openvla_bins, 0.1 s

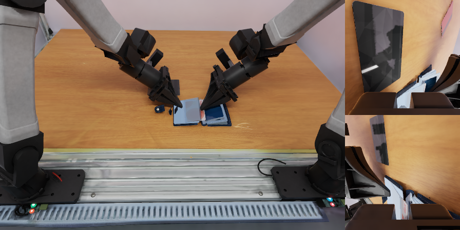R 90 -23 582, -77 49 41, 64 56 52, 0. L 19 -31 605, 77 46 44, 64 -58 -51, 0. Camera 425, 2 -70 -71

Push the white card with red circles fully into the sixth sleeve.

128 127 126 128 128 128 0 128 128 128 128 128 128 6
